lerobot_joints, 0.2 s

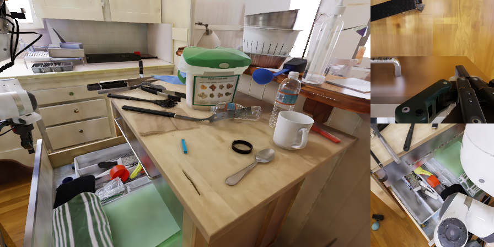R joints 38 44 10 -134 -51 173 110, 234 376 -248, -4 1 -100, 27 96 0, 0. Camera 197 -634 310, 66 58 -47, 68 -73 4
{"j1.pos": 37.9, "j2.pos": 43.6, "j3.pos": 9.6, "j4.pos": -133.6, "j5.pos": -50.6, "j6.pos": 173.4, "j7.pos": 110.0, "grip.pos": 0}

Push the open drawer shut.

{"j1.pos": 41.1, "j2.pos": 43.9, "j3.pos": 4.6, "j4.pos": -131.3, "j5.pos": -52.8, "j6.pos": 173.4, "j7.pos": 111.4, "grip.pos": 0}
